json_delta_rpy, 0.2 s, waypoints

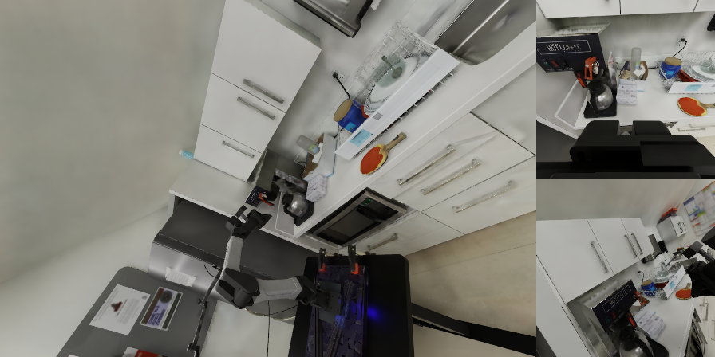R 185 -302 319, 21 -88 -43, -98 -21 -4, 0. Camera -773 30 596, 85 -49 -17, -35 -28 -89

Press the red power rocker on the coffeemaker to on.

{"arm": {"position": {"x": 66.8, "y": -10.9, "z": 9.0}, "rotation": {"roll": -8.2, "pitch": -1.3, "yaw": 0.1}}}
